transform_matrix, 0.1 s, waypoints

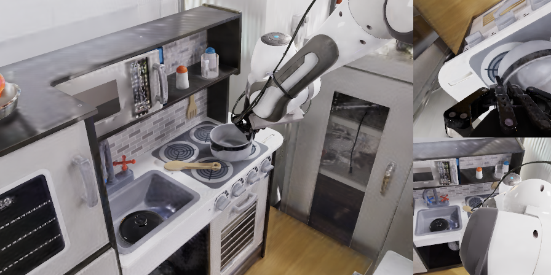R 625 -278 119, 26 -16 -95, 52 85 0, 7. Camera 82 531 737, 56 -63 -54, -75 -66 -1
matrix: -0.812 0.524 0.256 0.625 0.498 0.851 -0.163 -0.278 -0.304 -0.005 -0.953 0.119; gripper: 0.007

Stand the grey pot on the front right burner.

matrix: -0.810 0.527 0.258 0.624 0.501 0.850 -0.163 -0.281 -0.305 -0.003 -0.952 0.129; gripper: 0.000
